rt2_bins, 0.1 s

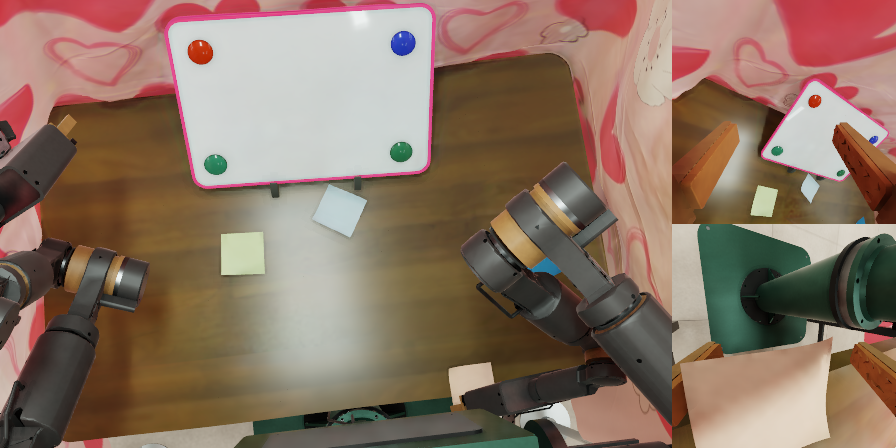R 61 -197 4, -17 48 -86, -3 87 50, 72. L 480 346 372, 73 -19 -65, 21 -84 49, 53. Camera 199 24 1132, 17 -2 -98, -11 -99 0

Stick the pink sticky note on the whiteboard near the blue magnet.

0 128 128 127 125 128 126 2 128 128 128 128 128 128 71
